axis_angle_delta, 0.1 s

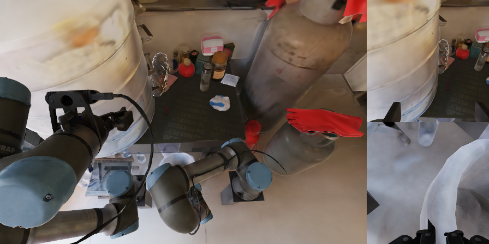R 82 137 247, 48 22 -85, 69 -69 21, 11. L 85 225 1171, 78 3 -62, 3 -100 -1, 88. Camera -193 40 1600, 48 -2 -87, -4 -100 0

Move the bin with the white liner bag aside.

right position: -0.1 0.1 0.9; rotation: 0.98 0.20 -0.01 0.1; gripper: 0.0
left position: 0.0 0.0 0.0
